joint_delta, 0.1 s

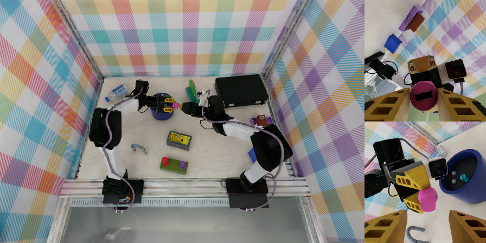R joints 31 91 47 30 -30 48, 350 2 211, 46 86 -22, 41 -43 -80, 43. L joints -13 110 73 -10 79 -86, 371 52 198, -9 -99 -14, 66 -17 73, 27. Camera -172 1 967, 50 1 -87, -1 -100 -1

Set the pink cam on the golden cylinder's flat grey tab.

R500500500500500500501 L500501506495496503473
